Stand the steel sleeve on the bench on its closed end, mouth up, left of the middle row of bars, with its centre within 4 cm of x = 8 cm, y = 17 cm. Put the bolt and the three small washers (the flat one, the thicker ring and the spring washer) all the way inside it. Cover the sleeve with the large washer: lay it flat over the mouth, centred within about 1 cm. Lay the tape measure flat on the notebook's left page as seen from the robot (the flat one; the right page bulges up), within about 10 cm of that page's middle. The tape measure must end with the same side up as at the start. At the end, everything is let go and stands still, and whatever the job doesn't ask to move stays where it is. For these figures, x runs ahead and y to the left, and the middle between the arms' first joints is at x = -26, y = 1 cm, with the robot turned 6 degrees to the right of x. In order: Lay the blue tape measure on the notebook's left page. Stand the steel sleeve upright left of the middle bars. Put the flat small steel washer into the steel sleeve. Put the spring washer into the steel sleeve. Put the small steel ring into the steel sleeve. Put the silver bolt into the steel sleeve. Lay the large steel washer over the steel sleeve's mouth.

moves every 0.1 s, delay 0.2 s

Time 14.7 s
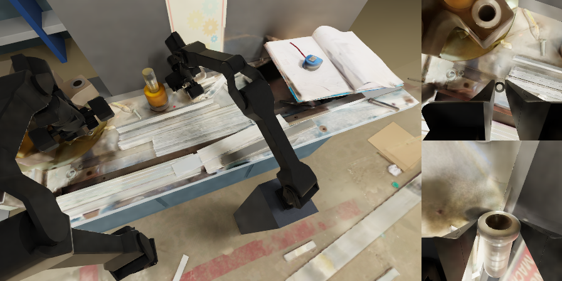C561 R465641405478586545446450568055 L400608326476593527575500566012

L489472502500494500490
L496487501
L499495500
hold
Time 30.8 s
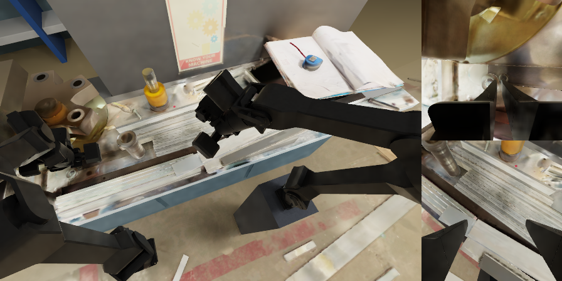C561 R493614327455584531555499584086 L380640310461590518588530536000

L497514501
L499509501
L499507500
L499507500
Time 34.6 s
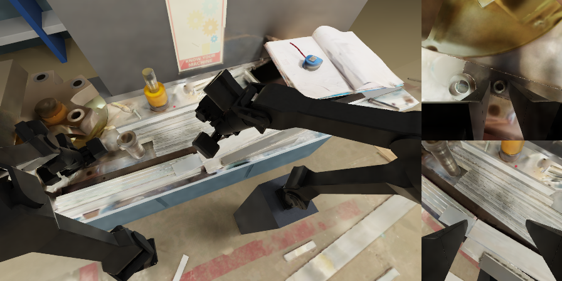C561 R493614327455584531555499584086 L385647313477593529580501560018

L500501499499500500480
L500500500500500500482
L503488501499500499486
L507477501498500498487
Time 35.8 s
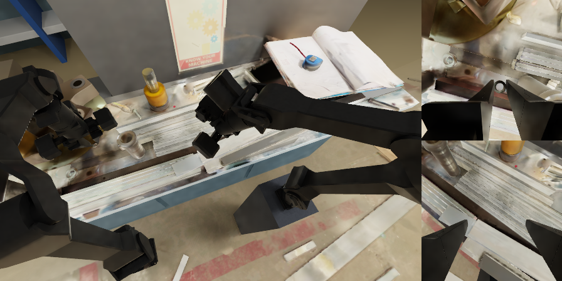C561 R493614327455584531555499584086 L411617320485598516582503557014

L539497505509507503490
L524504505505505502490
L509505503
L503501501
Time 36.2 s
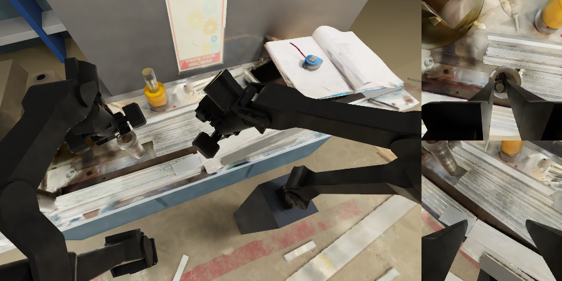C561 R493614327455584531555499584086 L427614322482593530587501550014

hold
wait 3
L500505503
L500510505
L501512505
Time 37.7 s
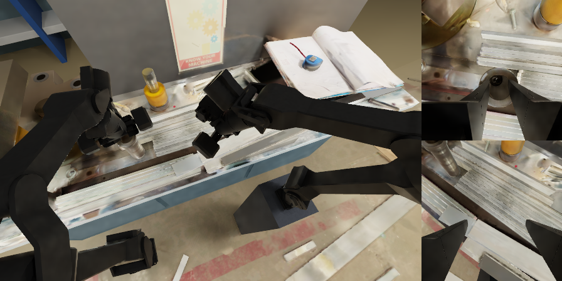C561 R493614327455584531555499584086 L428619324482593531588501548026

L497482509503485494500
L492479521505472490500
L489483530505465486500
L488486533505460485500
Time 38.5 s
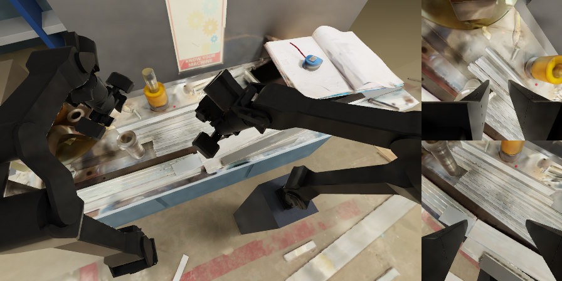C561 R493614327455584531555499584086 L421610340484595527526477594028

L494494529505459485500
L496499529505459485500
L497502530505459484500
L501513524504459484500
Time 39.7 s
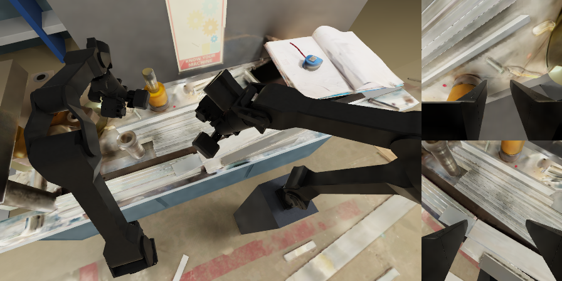C561 R493614327455584531555499584086 L420633361498596527400496503032

L500505502500496499500
hold
hold
hold
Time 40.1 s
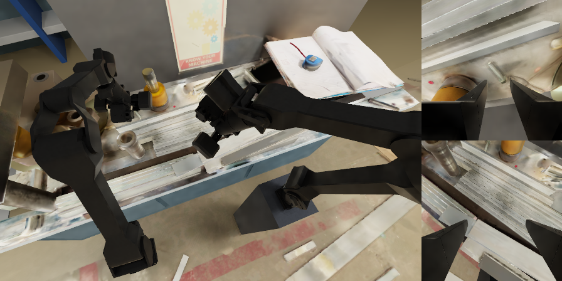C561 R493614327455584531555499584086 L420637362498596528400500494032

hold
L503507499500501499500
L505516498500502500500
L504520499
L502518501
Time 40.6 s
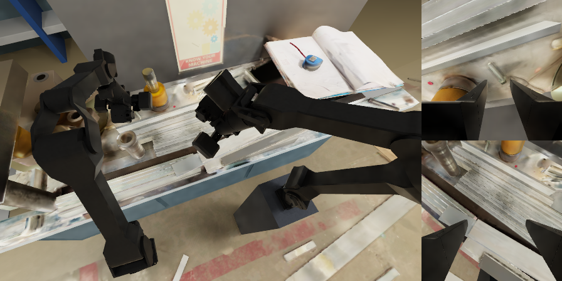C561 R493614327455584531555499584086 L421639361498596528400500495032

L500514501
L500510501
L501507501500500499494
L500506501500500499494
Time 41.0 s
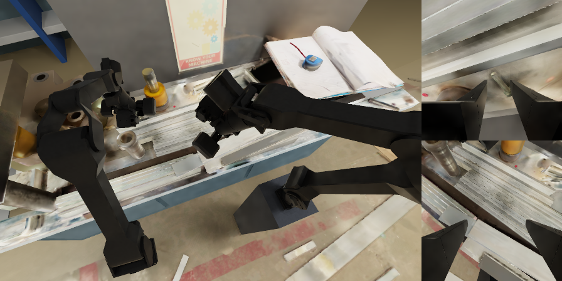C561 R493614327455584531555499584086 L422645362498596528400500496032

L500502501500500500487
hold
L500500499500500500489
hold
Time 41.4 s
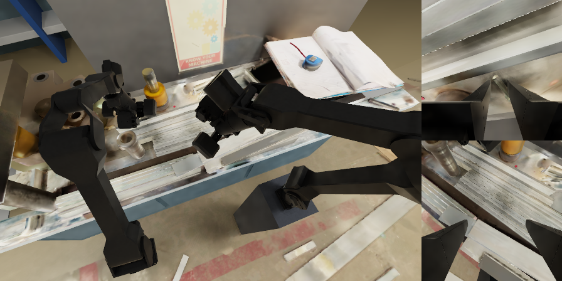C561 R493614327455584531555499584086 L422646362499596528400500496011

L500500500500500500492
hold
L500499500500500500490
L500500500500500500492
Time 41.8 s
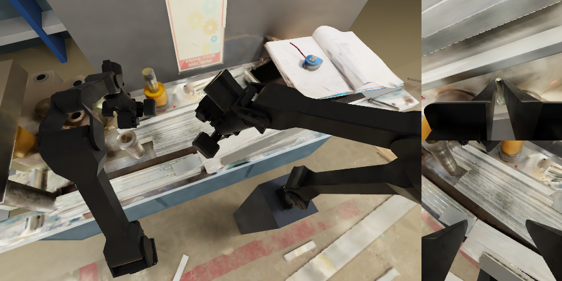C561 R493614327455584531555499584086 L422646362499596528400500496008

L497489504502506503494
L494478508504512506494
L489467517507523511494
L485462523508530516494
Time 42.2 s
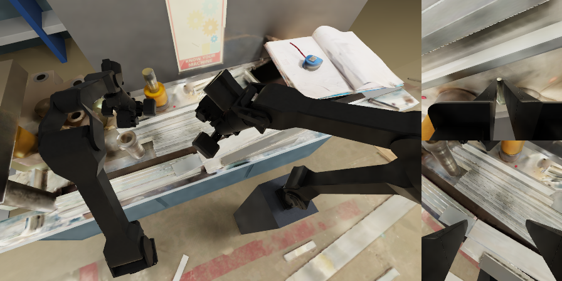C561 R493614327455584531555499584086 L421643364498595530400497504006

L484461522508534520494
L485461518508534521494
L489463509507534523494
L491463503507533524494
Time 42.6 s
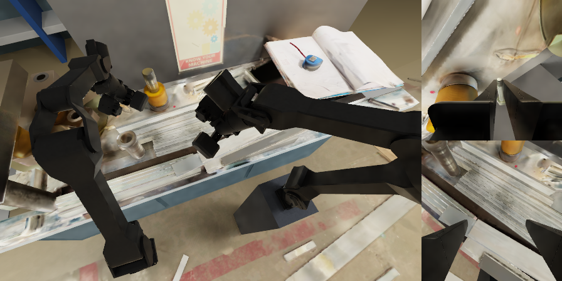C561 R493614327455584531555499584086 L414628372492590543415471544006

L495468493506532525494
L499472485506532526494
L503479478505531527494
L505482474505529529494
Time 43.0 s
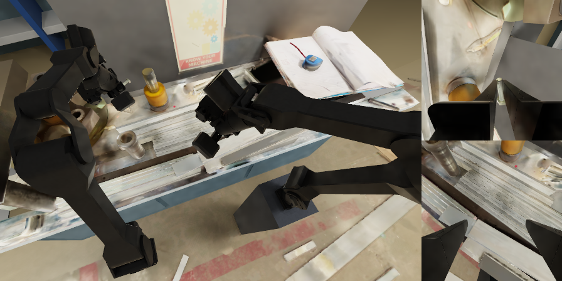C561 R493614327455584531555499584086 L412614371485582556457444571006

L508486472505528530494
L510489471504528531494
L510492470504526532494
L510493469504525532494
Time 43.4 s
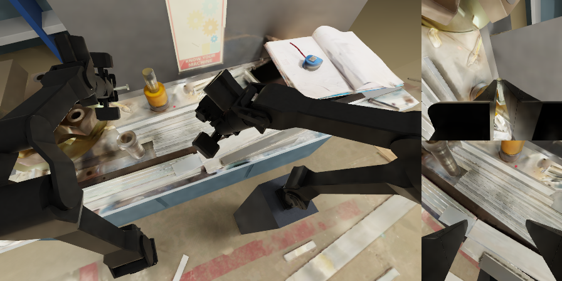C561 R493614327455584531555499584086 L415607360480570568514433573006

L511496468503524533494
L512496467503523534494
L513498465504521535494
L514499463504520536494
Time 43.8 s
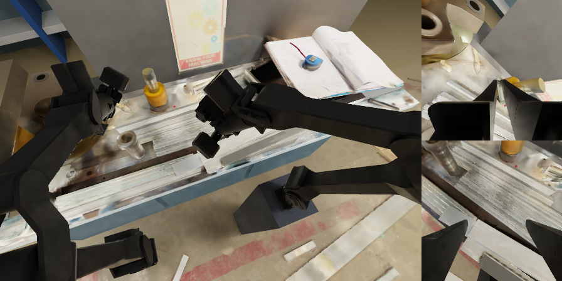C561 R493614327455584531555499584086 L419605348477557579564448556006

L515502460503518536494
L516504459502517535494
L513507466501512526494
L510509474501509519494
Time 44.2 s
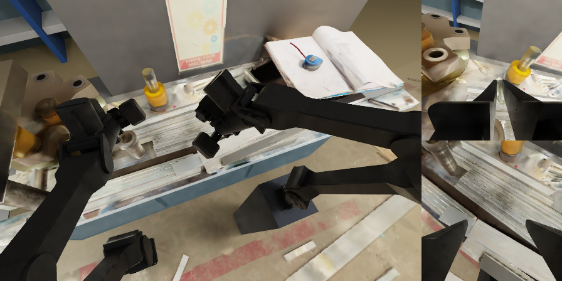C561 R493614327455584531555499584086 L426604332475541588594487533006

L505505487501504509494
L502502496500501503494
L500498500
hold
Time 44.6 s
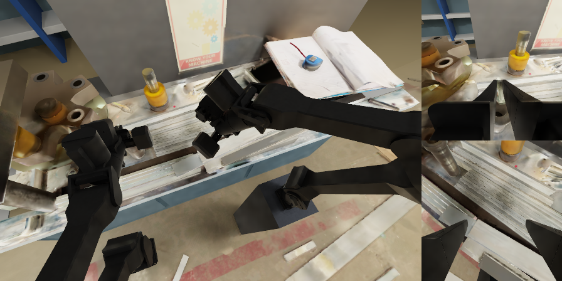C561 R493614327455584531555499584086 L429607326476536590597502525006

hold
hold
L497500498
L494502495499500500494
L496509494
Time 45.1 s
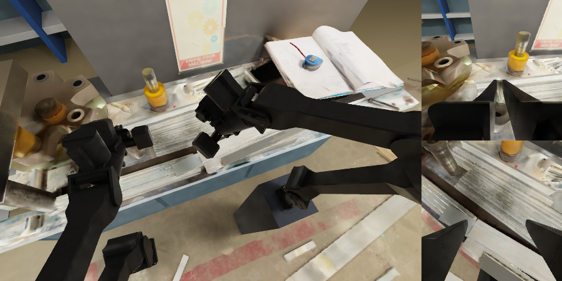C561 R493614327455584531555499584086 L428606325475536590596502526006

L500516496
L501519497
L500519497
L500515497
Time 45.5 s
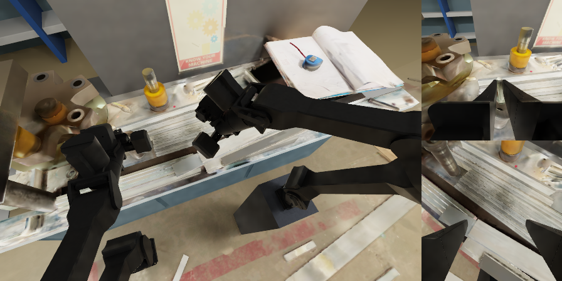C561 R493614327455584531555499584086 L428611324475537590597502526006

L501512498
L500507499499500500524
L501503499499500500524
L500500500500500500521
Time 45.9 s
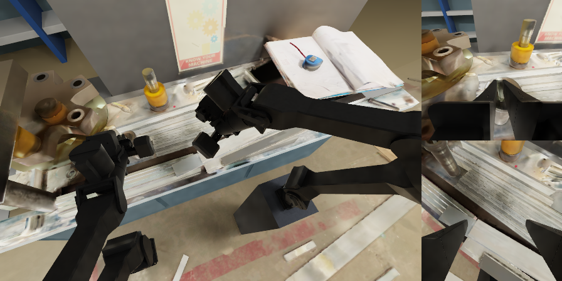C561 R493614327455584531555499584086 L428616323475537590597502526008

hold
hold
hold
hold
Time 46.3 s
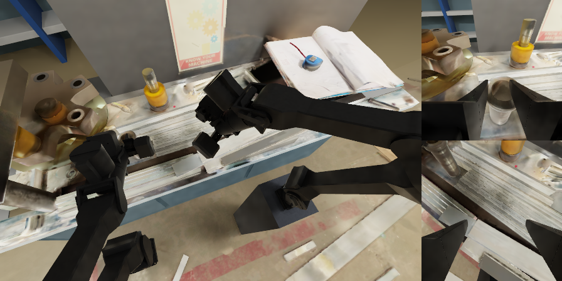C561 R493614327455584531555499584086 L428615323475537590597502526030

hold
L495494493498495496500
L488488485495490492500
L473488478493480486505
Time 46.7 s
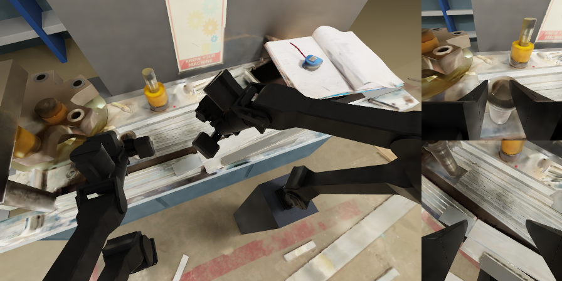C561 R493614327455584531555499584086 L427615322475538589596502527030

L463492475491472482505
L458502477490467479511
L458509480490466479507
L460521485489465480512
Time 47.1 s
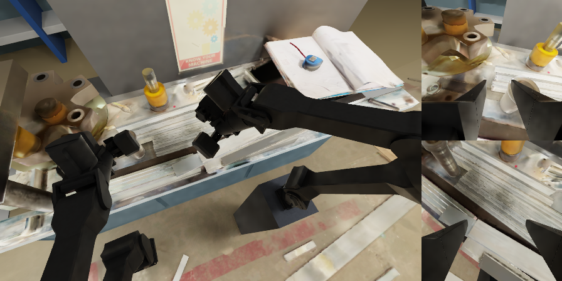C561 R493614327455584531555499584086 L414613313457556571579486559037

L462527489488465480507
L463533493487464482509
L463535494486464484500
L460537493485465488500
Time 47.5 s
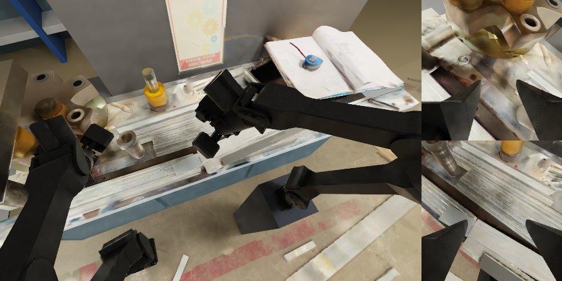C561 R493614327455584531555499584086 L398623308450579536537482591050

L457536493486466490500
L465528494490475494500
L474520495494483497500
L487511497497492499500
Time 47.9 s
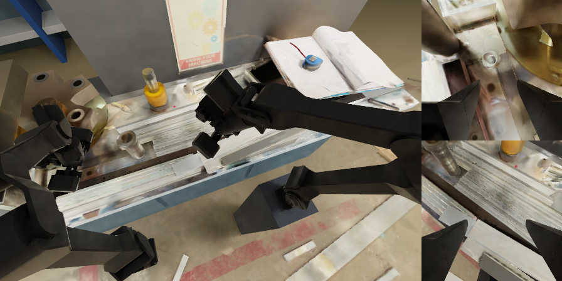C561 R493614327455584531555499584086 L382638304455589498490497599052

L495504499499497500500
hold
hold
hold
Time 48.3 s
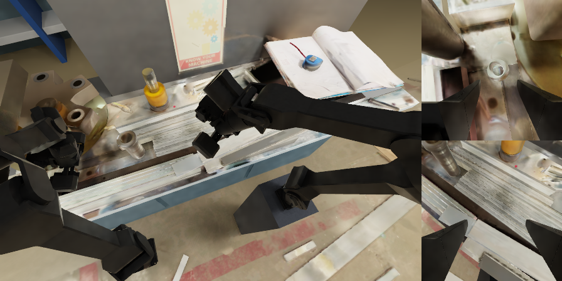C561 R493614327455584531555499584086 L379641303456589493484500599052

hold
L493505500
L486511499
L483511497500500500495
L485508497500500500495
L491506499
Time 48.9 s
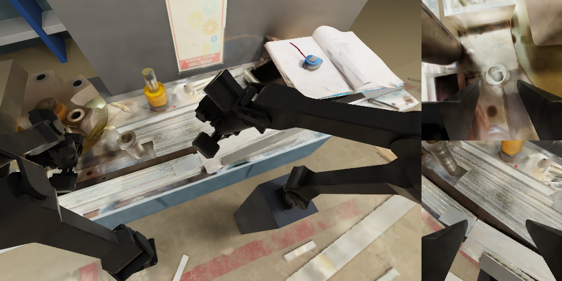C561 R493614327455584531555499584086 L375644303455589492484500599051

L495505500500500500505
L499505501
L501505500
L501503500500500500495
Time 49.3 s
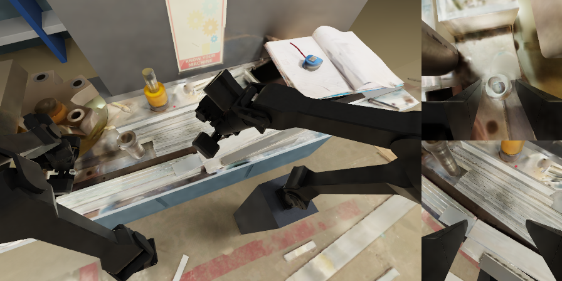C561 R493614327455584531555499584086 L372646303455589492484501599047

L501501499500500500495
L501500500500500500493
hold
L500500500500500500460
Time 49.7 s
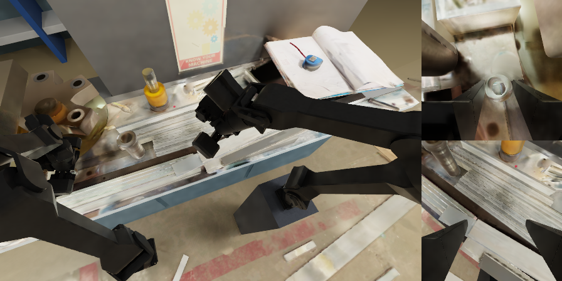C561 R493614327455584531555499584086 L372646302455589492484500599041

L500500500500500500460
L511492502501503500466
L521485504502507501466
L535473506505514504466
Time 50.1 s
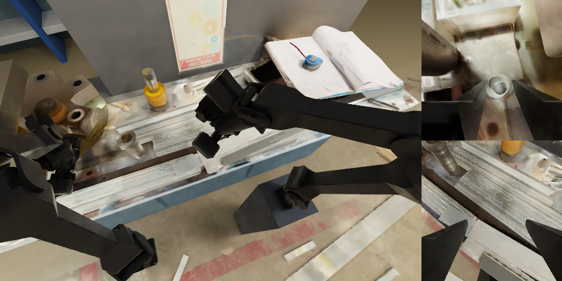C561 R493614327455584531555499584086 L374646303455589493485500599035

L545465508508520506490
L551459509508526507490
L552457508507528506490
L554459507500530503490
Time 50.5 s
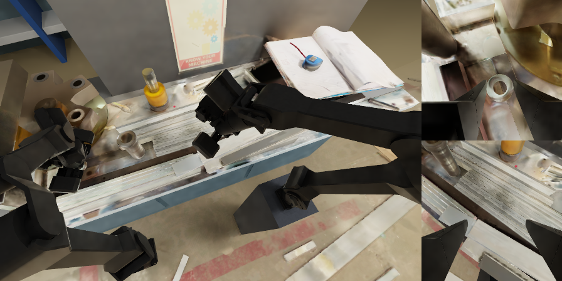C561 R493614327455584531555499584086 L390632306450585514511491599035

L556461507494531500490
L558469509490532498490
L558476512488532498490
L546486511492524499490
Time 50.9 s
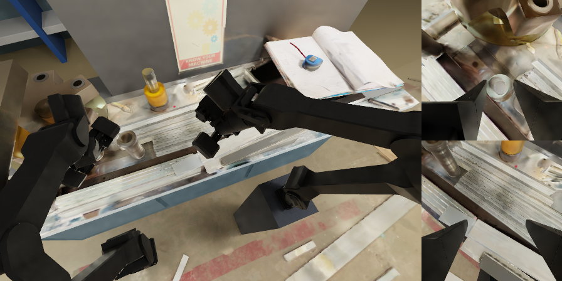C561 R493614327455584531555499584086 L413617311459586530552495585035

L534492508496516500490
L516497504499507500490
L505499501
hold
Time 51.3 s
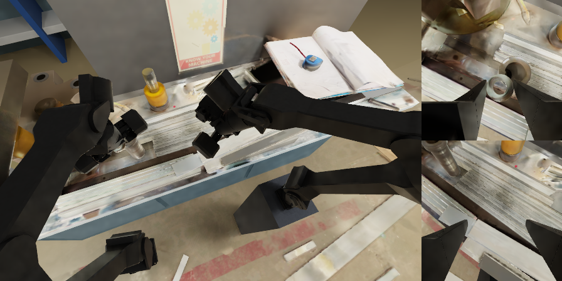C561 R493614327455584531555499584086 L428613315468589533572501569035

hold
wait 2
L499501507
L500503514
L499505520
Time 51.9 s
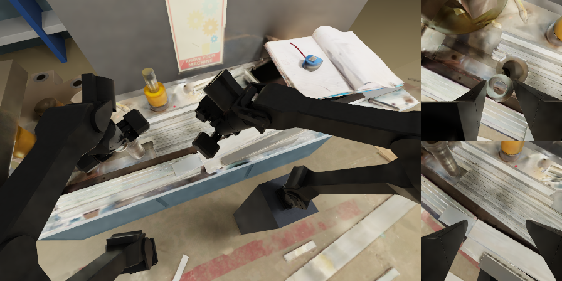C561 R493614327455584531555499584086 L428613315468589532572501569035

L499508521
L499508516
L500508511
L500506505
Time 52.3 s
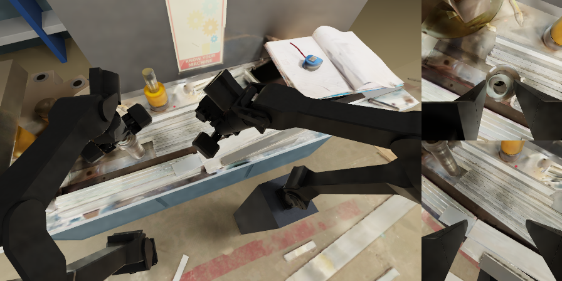C561 R493614327455584531555499584086 L427616322468589532572501569035

L500505502
L500503500499499500518
L499501500499499500518
L499500500500500500518
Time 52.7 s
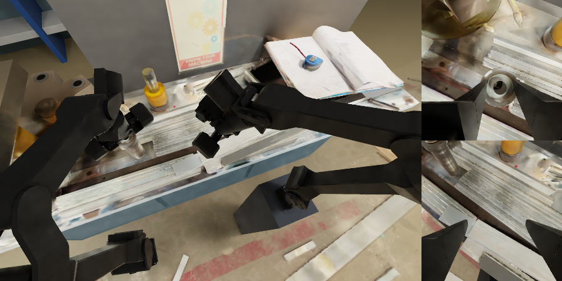C561 R493614327455584531555499584086 L428618324468589532572501569035

hold
hold
hold
hold
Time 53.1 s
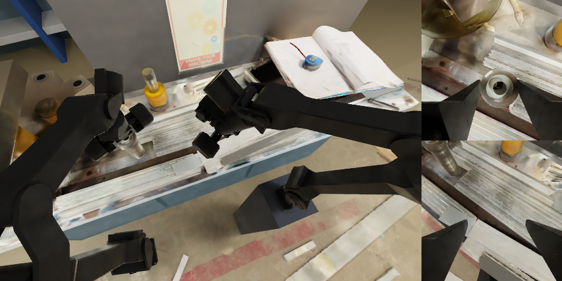C561 R493614327455584531555499584086 L427618324468589532572501570052

hold
L501488499
L502476498
L503460497500501500531
L503451496500501500531
L503456497500501500521
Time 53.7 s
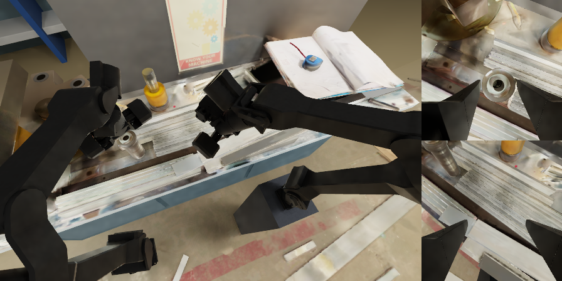C561 R493614327455584531555499584086 L428610323468589532572501569064

L503467497
L502485499
L500495500
hold
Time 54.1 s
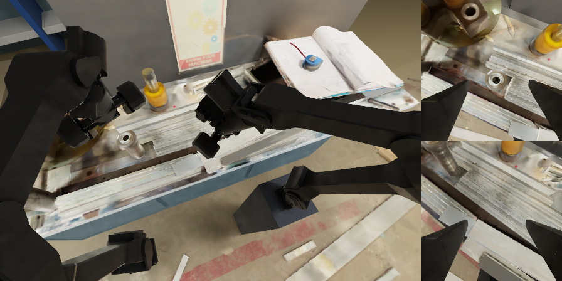C561 R493614327455584531555499584086 L429595322468589532573501569086

hold
hold
hold
hold
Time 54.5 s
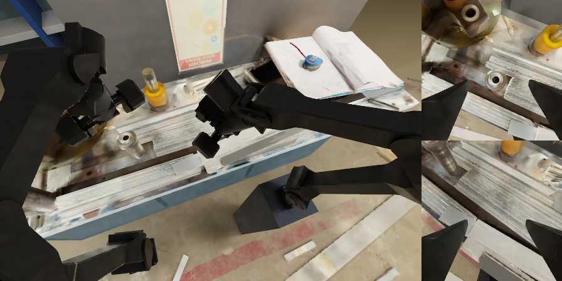C561 R493614327455584531555499584086 L429596323468589532573501569086

hold
hold
hold
hold
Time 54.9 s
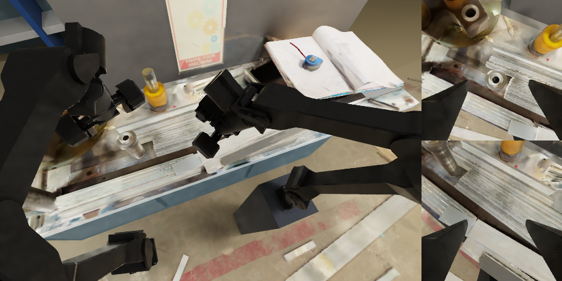C561 R493614327455584531555499584086 L429596322468589532573501569086

hold
hold
hold
hold
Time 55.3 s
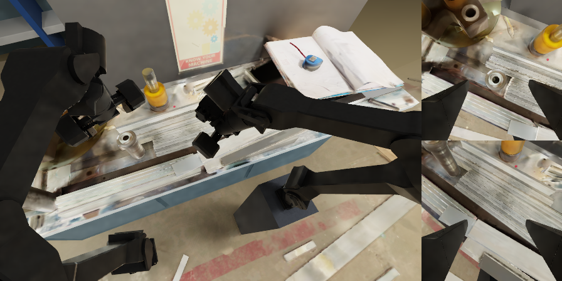C561 R493614327455584531555499584086 L429596322468589532573501569086

done
